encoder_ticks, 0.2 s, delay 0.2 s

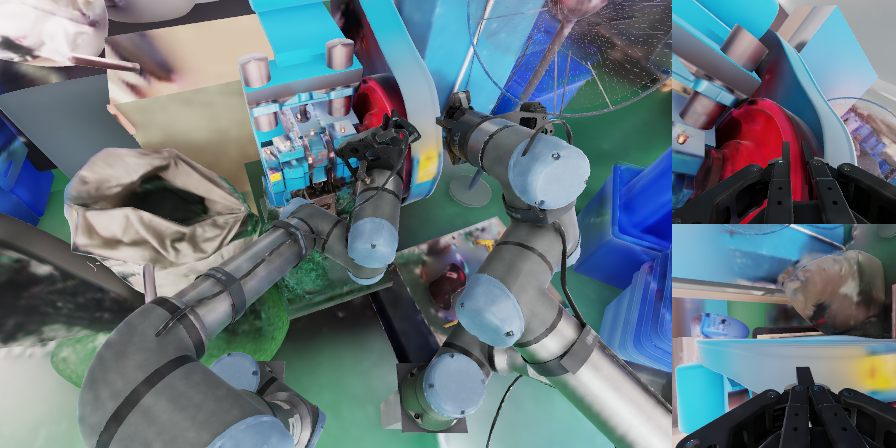R joints -40 -45 -116 -56 55 107, 412 -179 602, 86 13 -49, -47 -18 -87, 0. L joints -122 -82 -123 24 112 -41, 448 -87 575, 99 -17 -1, -12 -76 64, 13. Camera -112 23 1055, 54 0 -84, 1 -100 1
1588,1538,730,1408,2674,3263,0,655,1110,654,2324,3328,1583,13

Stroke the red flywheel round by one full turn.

1588,1538,730,1408,2674,3263,0,699,1150,706,2142,3279,1508,12
